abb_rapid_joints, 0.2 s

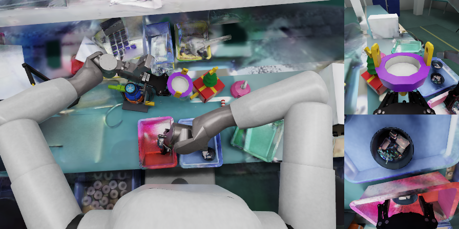R joints 93 10 -123 -112 -74 -39 24, 239 68 43, 5 31 -95, -99 16 0, 69. L joints -90 34 125 -70 -80 -26 -62, 425 17 177, -24 -90 -36, -97 26 0, 20. Camera 138 3 855, 27 4 -96, 1 -100 -4
T_ROB_R: MoveAbsJ [92.8,10.3,-122.9,-111.5,-74.1,-39.3,23.8], vmax, fine, tool0;
T_ROB_R: g_MoveTo 69.3;
T_ROB_L: MoveAbsJ [-89.8,34.1,125.3,-70.1,-80.2,-25.7,-61.7], vmax, fine, tool0;
T_ROB_L: g_MoveTo 19.9;

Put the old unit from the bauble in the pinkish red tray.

T_ROB_R: MoveAbsJ [92.8,10.1,-123.0,-111.6,-73.8,-39.4,24.1], vmax, fine, tool0;
T_ROB_R: g_MoveTo 70.2;
T_ROB_L: g_MoveTo 0.0;
